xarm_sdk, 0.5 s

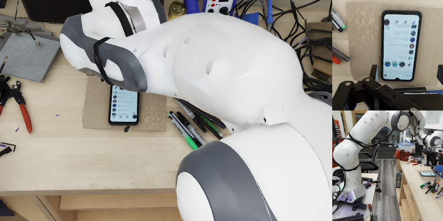R 686 264 102, 2 -2 -100, -1 100 -2, 88. Camera 143 215 847, 52 -7 -85, -3 -100 6
arm.set_servo_cartesian([686.0, 264.1, 101.6, -179.0, 1.0, -179.5])
arm.set_gripper_position(845)

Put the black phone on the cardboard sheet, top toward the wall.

arm.set_servo_cartesian([678.3, 262.6, 100.8, -180.0, -0.1, -180.0])
arm.set_gripper_position(850)
